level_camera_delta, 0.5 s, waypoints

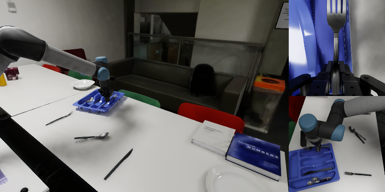R -253 525 1076, 8 100 -5, 91 -9 -39, 9. Camera 616, 1 41 91, 100 -3 0

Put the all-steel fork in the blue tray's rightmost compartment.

R493505527498492500491
